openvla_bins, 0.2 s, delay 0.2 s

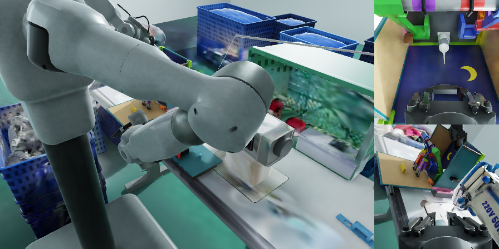R -80 -2 987, 10 -16 98, 85 -51 -17, 24. L -65 -264 1286, 56 33 76, -60 -47 65, 46. Camera 711, 0 -82 -58

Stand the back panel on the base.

128 128 128 128 128 128 68 128 130 129 128 128 128 111
